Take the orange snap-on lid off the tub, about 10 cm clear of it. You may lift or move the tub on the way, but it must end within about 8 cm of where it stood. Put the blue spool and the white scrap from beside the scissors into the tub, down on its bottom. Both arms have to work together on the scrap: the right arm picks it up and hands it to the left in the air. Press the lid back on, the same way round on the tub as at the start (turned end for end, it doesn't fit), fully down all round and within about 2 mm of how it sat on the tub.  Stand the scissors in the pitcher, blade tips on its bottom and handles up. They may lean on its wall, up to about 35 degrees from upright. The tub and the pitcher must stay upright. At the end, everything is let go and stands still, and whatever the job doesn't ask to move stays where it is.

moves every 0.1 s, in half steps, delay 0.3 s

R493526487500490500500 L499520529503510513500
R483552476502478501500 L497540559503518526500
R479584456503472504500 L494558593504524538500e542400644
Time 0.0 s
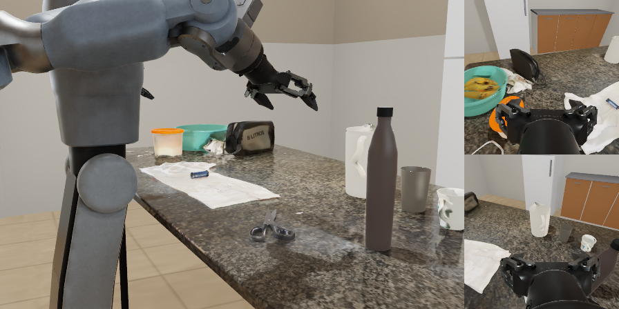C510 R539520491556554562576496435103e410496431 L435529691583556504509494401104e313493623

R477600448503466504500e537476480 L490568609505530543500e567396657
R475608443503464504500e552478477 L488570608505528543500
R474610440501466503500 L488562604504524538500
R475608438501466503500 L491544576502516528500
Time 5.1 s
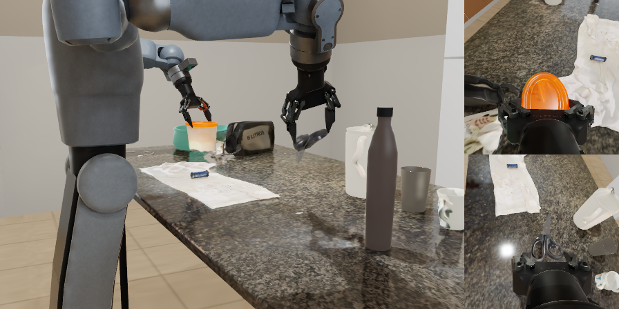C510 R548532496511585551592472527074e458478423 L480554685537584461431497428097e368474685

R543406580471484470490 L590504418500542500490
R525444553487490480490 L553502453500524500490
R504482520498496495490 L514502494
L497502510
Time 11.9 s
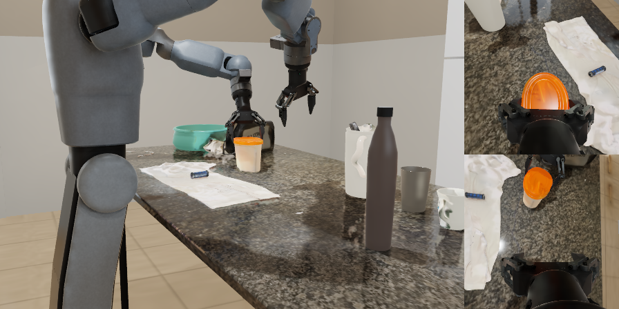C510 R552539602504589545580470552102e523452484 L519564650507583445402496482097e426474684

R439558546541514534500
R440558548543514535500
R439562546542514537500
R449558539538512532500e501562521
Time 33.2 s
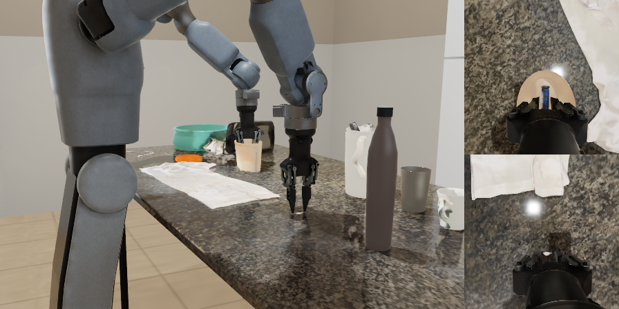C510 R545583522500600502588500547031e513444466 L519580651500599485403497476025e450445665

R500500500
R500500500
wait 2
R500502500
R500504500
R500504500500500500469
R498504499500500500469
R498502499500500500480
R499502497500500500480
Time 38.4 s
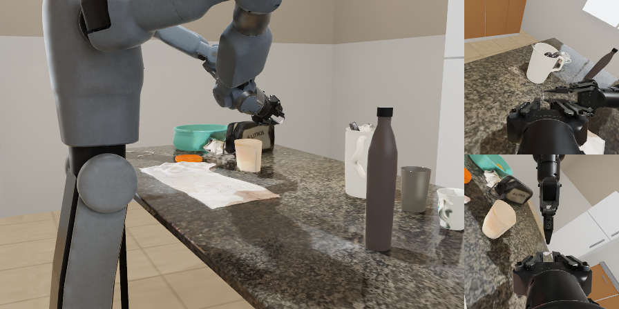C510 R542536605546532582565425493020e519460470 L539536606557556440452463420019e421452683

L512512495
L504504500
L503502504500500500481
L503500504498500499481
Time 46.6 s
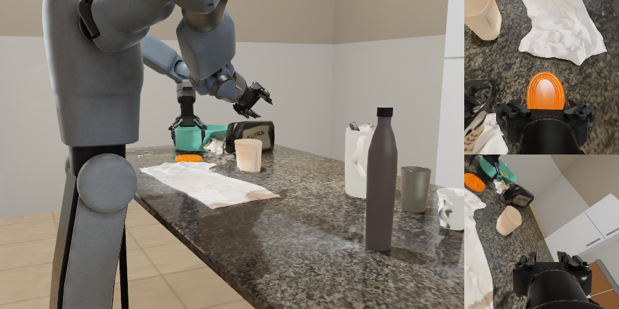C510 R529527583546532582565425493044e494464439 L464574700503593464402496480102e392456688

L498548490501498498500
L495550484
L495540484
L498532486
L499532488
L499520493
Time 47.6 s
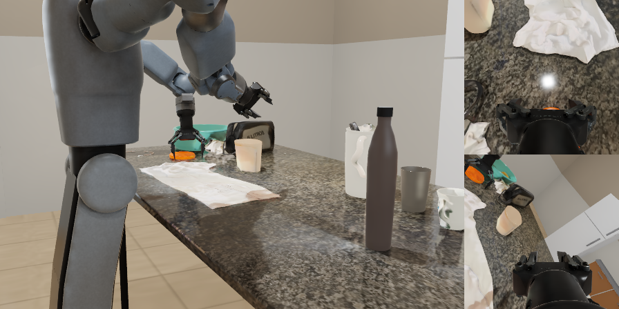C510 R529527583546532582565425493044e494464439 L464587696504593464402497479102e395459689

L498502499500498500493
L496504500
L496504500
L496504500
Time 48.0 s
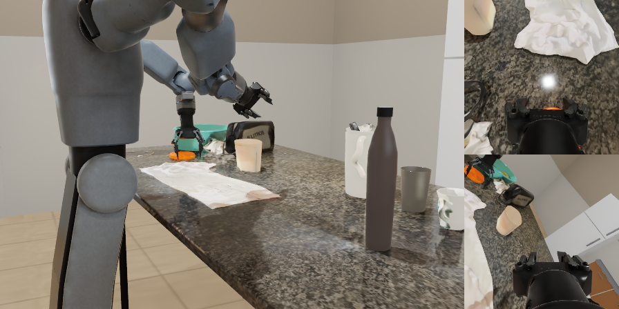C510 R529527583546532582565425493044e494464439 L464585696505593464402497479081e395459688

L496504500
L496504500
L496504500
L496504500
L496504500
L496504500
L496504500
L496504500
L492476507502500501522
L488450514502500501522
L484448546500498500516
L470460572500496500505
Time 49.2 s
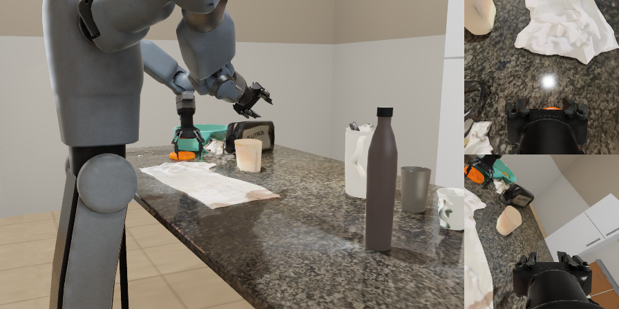C510 R529527583546532582565425493044e494464439 L463585696504593464402497479084e394459688

L463474591
L465482592
L471490571502496501500
L481492551e499512502
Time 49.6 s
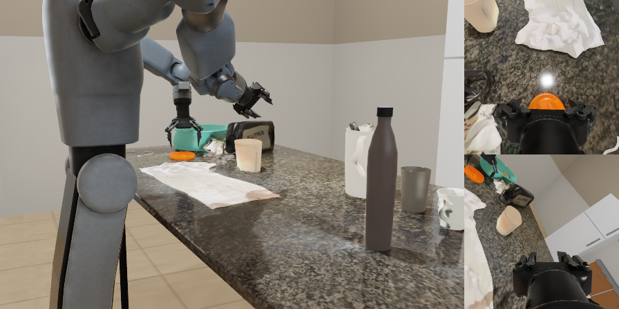C510 R529527583546532582565425493044e494464439 L459576706504593464402496479102e390457688

L493496523
L496500509
hold
hold
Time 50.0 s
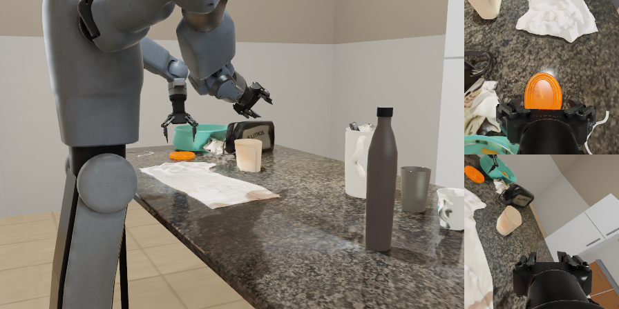C510 R529527583546532582565425493044e494464439 L454573719505593465403496477102e390459688

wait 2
L505524494
L513550487498504499500
L508554484
L504542488
L500534491
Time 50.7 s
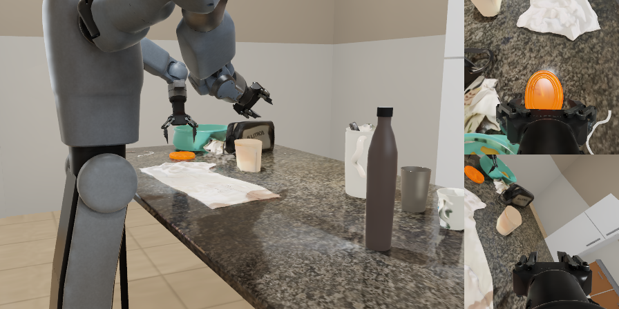C510 R529527583546532582565425493044e494464439 L454577718505593465403497477102e391460689

L501532489
L502520492e497516501
L500508496e495512502
L501502498500500500476
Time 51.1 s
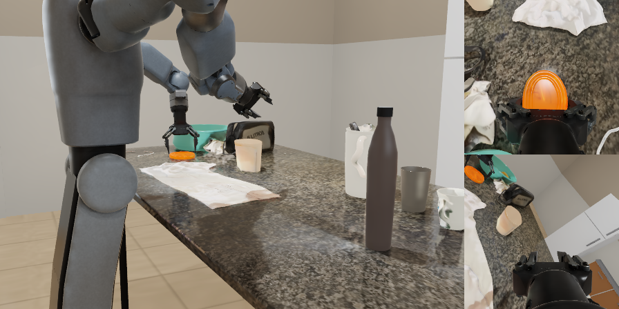C510 R529527583546532582565425493044e494464439 L455585716505593464402497478102e395463689

L500502500502500501476
L502502501500500500482
L500502500500500500482
L498502499500500500482
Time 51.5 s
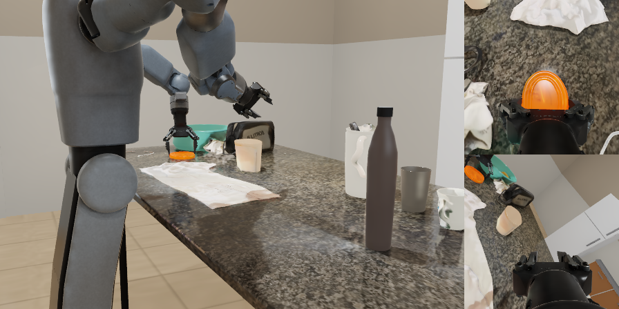C510 R529527583546532582565425493044e494464439 L456587715504593464402496479097e395465689

hold
hold
hold
hold
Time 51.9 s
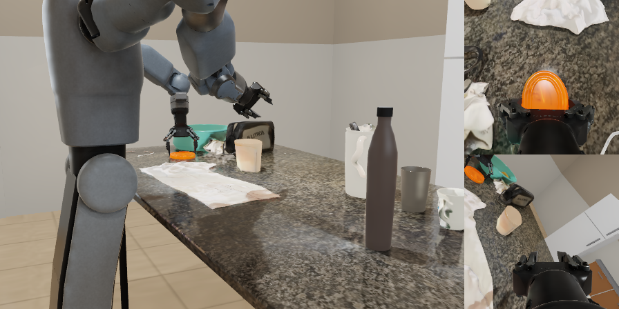C510 R529527583546532582565425493044e494464439 L456587715504593464402497479097e394464689

L505470494
L513438488
L526404484
L531390478
L548400466
L557418457
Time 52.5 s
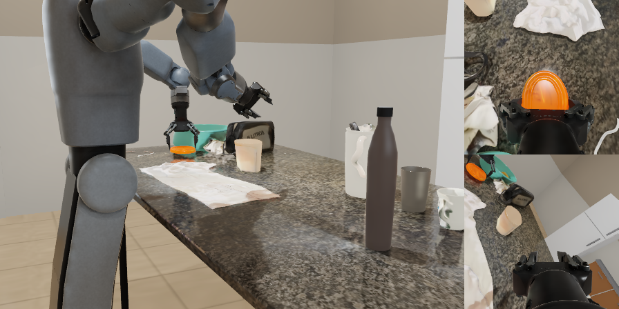C510 R529527583546532582565425493044e494464439 L456578714503593464402495479097e392461689

L570446441
L583466432
L589484424
L593492421
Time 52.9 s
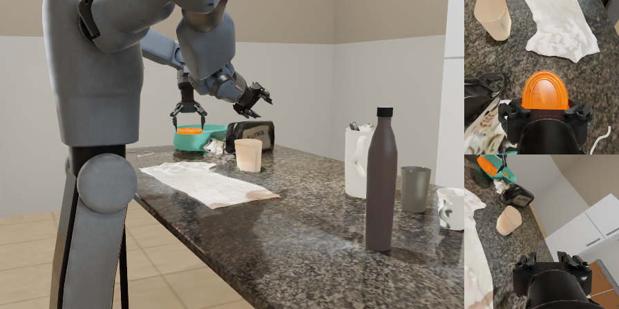C510 R529527583546532582565425493044e494464439 L466560707504593464403496478097e390456688

L592498419e582474488
L593498421e587476483
L589498424501504503490
L591498425
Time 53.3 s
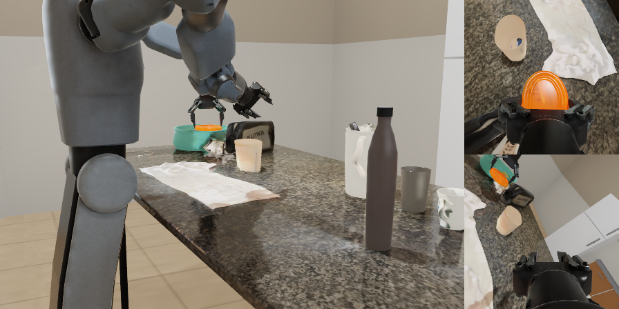C510 R529527583546532582565425493044e494464439 L485556691505593464402497478097e402451686

L589496430
L578496438
L557498457
L541498471
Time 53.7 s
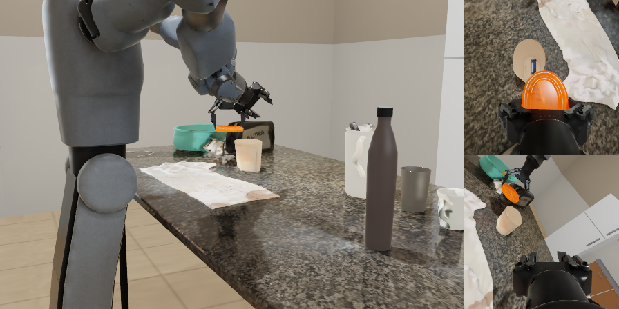C510 R529527583546532582565425493044e494464439 L502556677503593464402496480097e418447683

L519500489
L509498496
hold
hold
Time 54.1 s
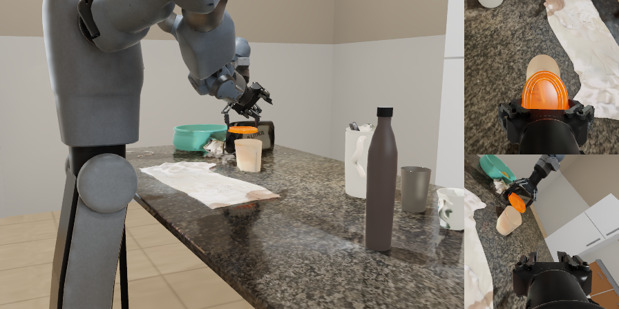C510 R529527583546532582565425493044e494464439 L515555666503593464402496480097e429447679

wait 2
L504506473
L509512446
L507514428
L506514429
L504516453
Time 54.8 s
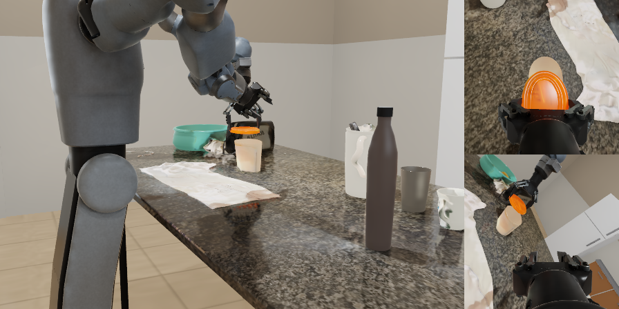C510 R529527583546532582565425493044e494464439 L516556663504593465402496479097e430447678

L500518473
L498520490
L498520495
L498518499
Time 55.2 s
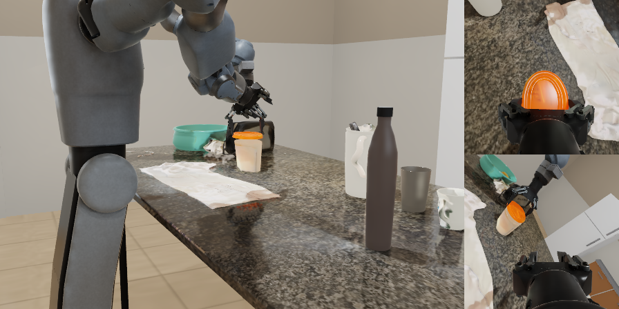C510 R529527583546532582565425493044e494464439 L518559652504593464402496480097e433447677

L498518499
L497520501
L495522502
L495516502
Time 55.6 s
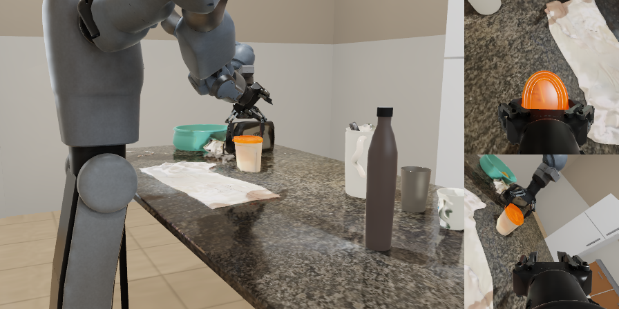C510 R529527583546532582565425493044e494464439 L518562651504593464402496480097e434448677

L495514502
L493512501
L493512501
L493514501
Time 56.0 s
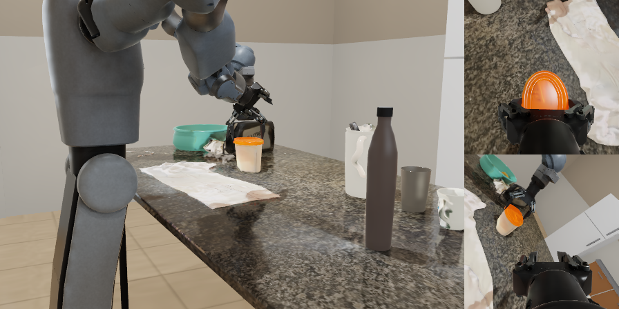C510 R529527583546532582565425493044e494464439 L519563651504593464402497480097e434449677

L493514501
L493512501
L493512501
L493494501
L493476501
L483452512500498500490
L480432521501492498490
L450454551501480498490
L422480571500470500490
L402500585499464502490
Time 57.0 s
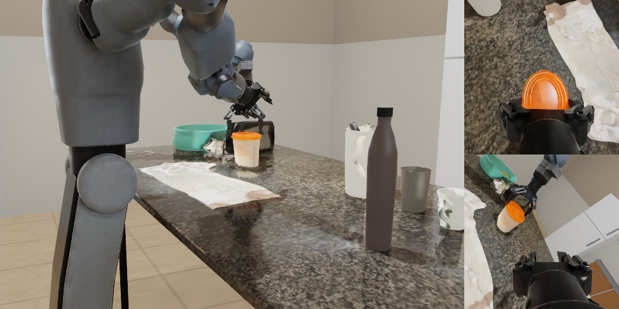C510 R529527583546532582565425493044e494464439 L517559652504593464402496480097e432447677

L407498579498466499490e370520531
L406500580500466500490e370532522
L406500580500466500490
L409496580498466499490
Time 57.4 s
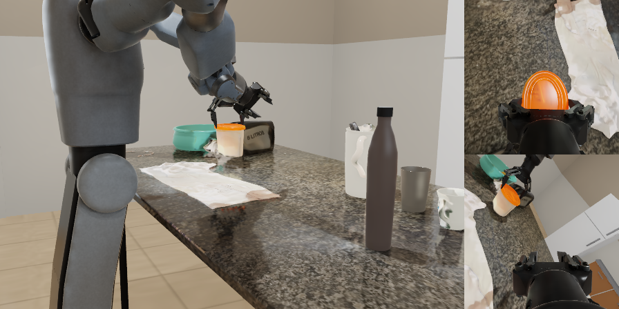C510 R529527583546532582565425493044e494464439 L500553668513593466410496457097e408445684

L408496581498466499490
L410498582500466500490
L412498581499466497490
L414496582499464497490
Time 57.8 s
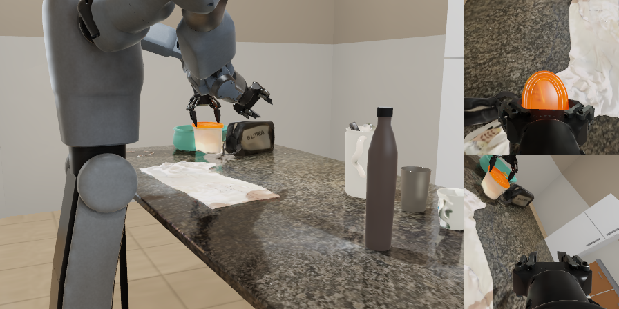C510 R529527583546532582565425493044e494464439 L480553686520593471424496435097e381454686

L414496582499464497490
L415494585499464497490
L417494586499464497490
L436508569500472496490
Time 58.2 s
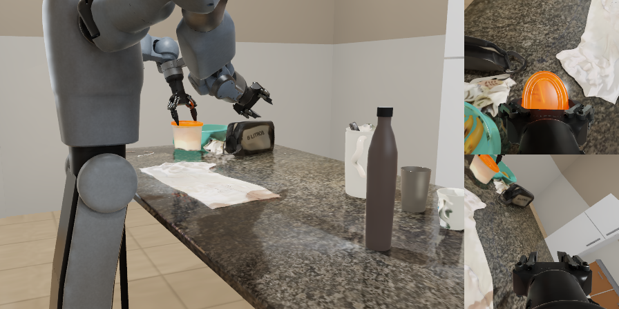C510 R529527583546532582565425493044e494464439 L459554704526594477444496417097e360470682

L454526551499478497490e474518480
L473540522498490499490e486490493
L489542508
L496536498
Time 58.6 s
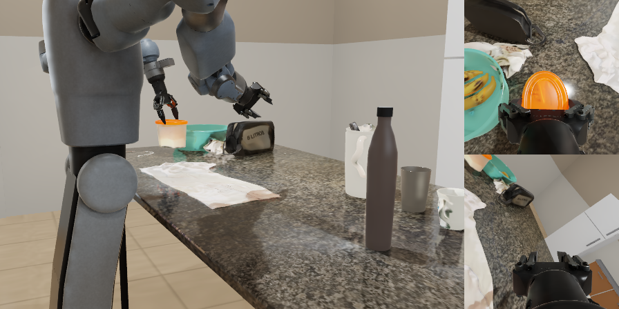C510 R529527583546532582565425493044e494464439 L444555719532593484464497407097e349488675

L498528499
L500514500
L500504500e501488503
Le499490502
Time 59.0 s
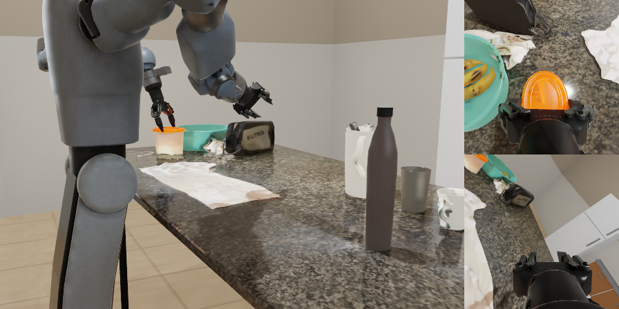C510 R529527583546532582565425493044e494464439 L442562720533593484466496406097e348487674

L498504499
L498502499
hold
hold
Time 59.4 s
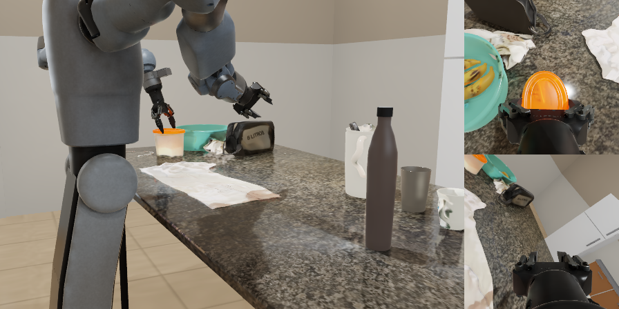C510 R529527583546532582565425493044e494464439 L442563720533593484466496406097e348486675

L498502499500500500514
L498502499500500500507
L498502499500500500505
hold
hold
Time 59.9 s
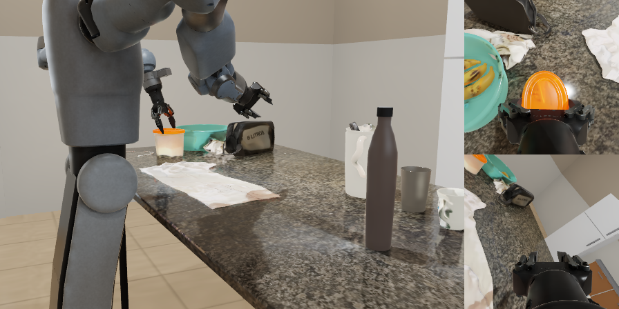C510 R529527583546532582565425493044e494464439 L442563721533593484466496406099e348486675

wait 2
L494476504
L486454506
L484436510496498489500
L480430508493498479500
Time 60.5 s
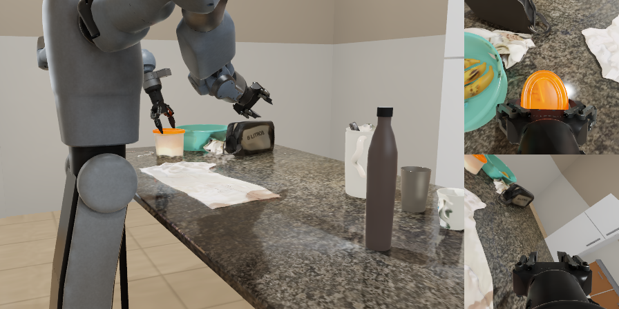C510 R529527583546532582565425493044e494464439 L441563720533593484466496406102e347486674

L480440513494498477500e474508480
L487450512495498479500e479490487
L487478507496500491500
L494496504
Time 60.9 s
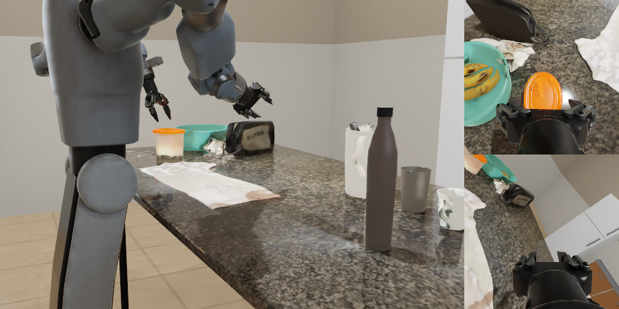C510 R529527583546532582565425493044e494464439 L438551721542589481465496406102e344491671

hold
hold
hold
hold
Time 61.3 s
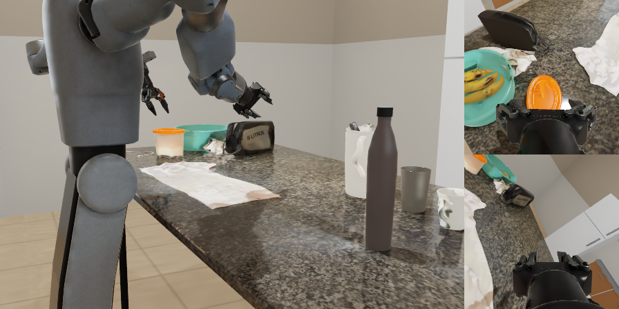C510 R529527583546532582565425493044e494464439 L436546722548585479465497406102e342489669

hold
hold
hold
hold
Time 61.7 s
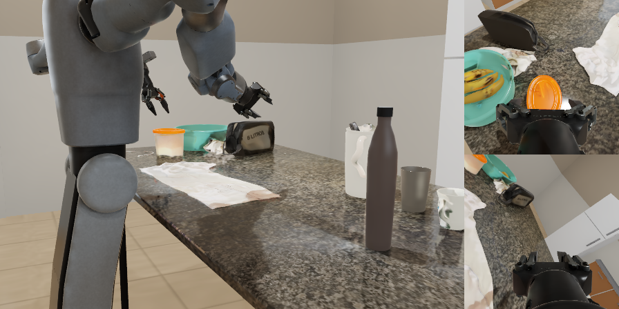C510 R529527583546532582565425493044e494464439 L436546723548585479465496406102e342489670

hold
hold
hold
hold
